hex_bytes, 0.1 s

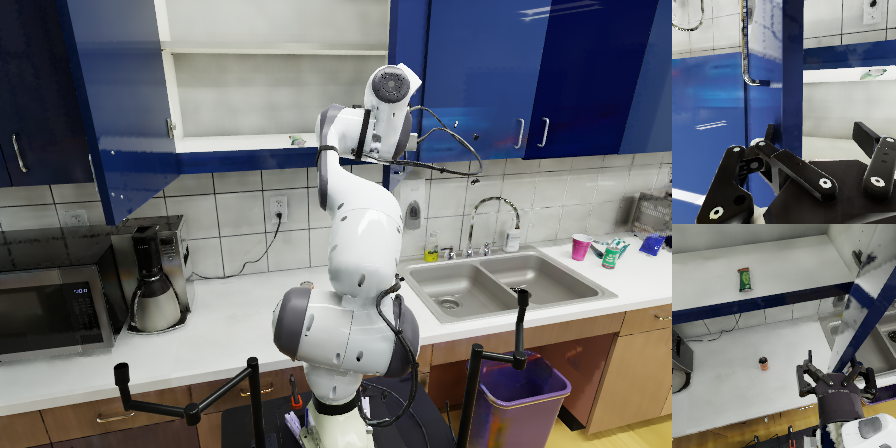R 115 109 1071, 5 26 97, -100 3 4, 87. Camera 886, 0 36 93, 100 0 0

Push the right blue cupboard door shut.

7D890F8987C18017EB013
